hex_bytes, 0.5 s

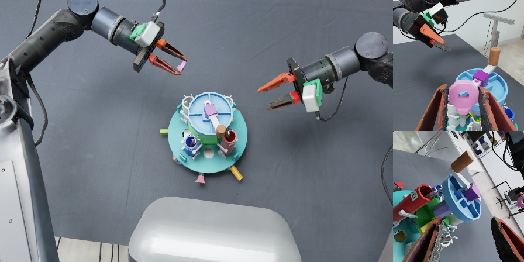R 159 744 283, -90 25 -35, -42 -74 53, 41. L -38 707 340, 86 17 -47, -49 7 -87, 25. Camera 1027, 0 96 26, 100 0 0

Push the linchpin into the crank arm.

8008008008008008007D383388992D86093F7A6D96
